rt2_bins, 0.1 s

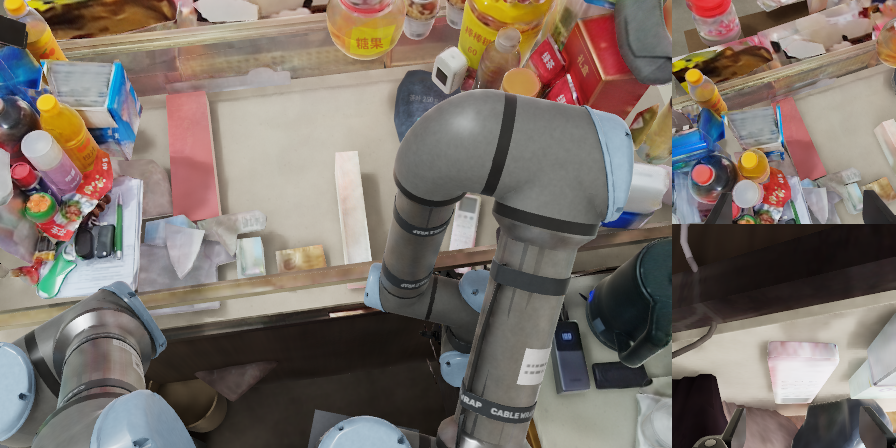R 455 -378 51, 84 0 -54, 1 100 1, 77. L 379 290 675, 48 -3 -88, -1 -100 2, 87. Camera -52 -211 1303, 39 7 -92, 19 -98 0

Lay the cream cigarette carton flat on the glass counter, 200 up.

0 127 128 129 128 127 128 29 128 128 128 128 128 128 2
